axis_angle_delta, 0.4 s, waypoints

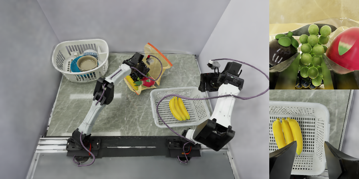R 270 -411 241, 60 7 -80, 11 -99 -1, 54. L 499 -69 51, 37 -53 -77, -82 -57 0, 42. Camera -174 12 962, 51 -2 -86, -1 -100 1

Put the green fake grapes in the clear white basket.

right position: 0.0 0.0 0.0; rotation: -0.26 -0.72 -0.64 0.1; gripper: 5.5
left position: 0.2 0.7 8.6; rotation: -0.59 -0.81 0.03 7.7; gripper: 0.0
